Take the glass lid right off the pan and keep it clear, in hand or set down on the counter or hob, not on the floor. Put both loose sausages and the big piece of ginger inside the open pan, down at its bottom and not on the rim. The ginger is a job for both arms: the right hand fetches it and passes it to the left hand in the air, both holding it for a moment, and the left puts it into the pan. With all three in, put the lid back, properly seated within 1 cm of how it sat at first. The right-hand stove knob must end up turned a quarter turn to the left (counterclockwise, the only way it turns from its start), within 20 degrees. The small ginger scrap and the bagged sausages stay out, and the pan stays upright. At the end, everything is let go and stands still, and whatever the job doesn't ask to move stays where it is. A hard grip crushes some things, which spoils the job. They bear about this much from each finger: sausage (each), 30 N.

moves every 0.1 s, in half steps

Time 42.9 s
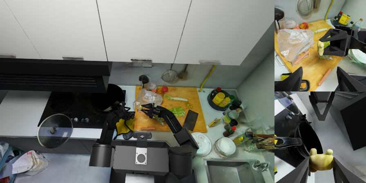C555 R511781407404503526511413548038e604783333 L496773397577538552563469429057e428801316

L533510514
L516500507
L508492503
L508494501
L508494501
L508494501
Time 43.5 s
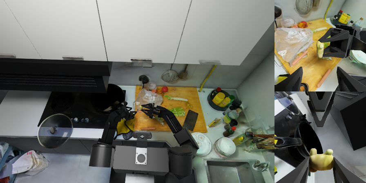C555 R511781407404503526511413548038e604783333 L498775398577538551563468429057e430801317

L508494501
L504496502
hold
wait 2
L521510513
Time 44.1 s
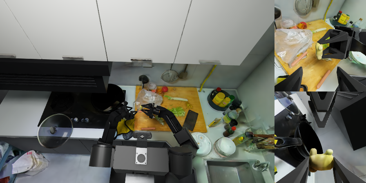C555 R511781407404503526511413548038e604783333 L499774399577538551563469429057e431801318

L540518526
L558528534
L561534540
L550532535
